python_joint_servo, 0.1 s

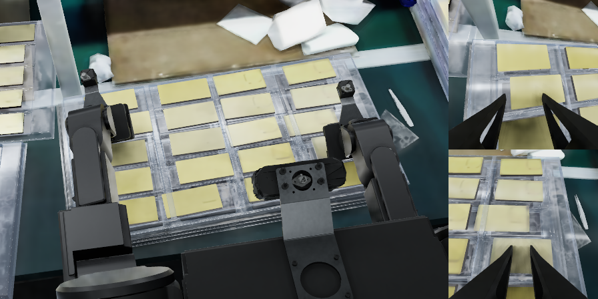R joints -18 5 2 -84 -6 1 62, 533 -213 31, 63 4 -77, 6 -100 0, 29. L joints 36 -5 -1 57 15 -2 -58, 628 222 33, 59 -15 -79, -1 -98 17, 61. Camera -355 150 1170, 62 -10 -78, -16 -99 0
right.servo_j([-0.322, 0.093, 0.041, -1.458, -0.108, 0.018, 1.088])
right.gripper.move(0.029)
left.servo_j([0.633, -0.092, -0.021, 0.997, 0.263, -0.042, -1.004])
left.gripper.move(0.061)

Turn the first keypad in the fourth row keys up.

right.servo_j([-0.294, 0.094, 0.044, -1.434, -0.106, 0.019, 1.101])
right.gripper.move(0.030)
left.servo_j([0.635, -0.069, -0.032, 0.983, 0.256, -0.035, -1.021])
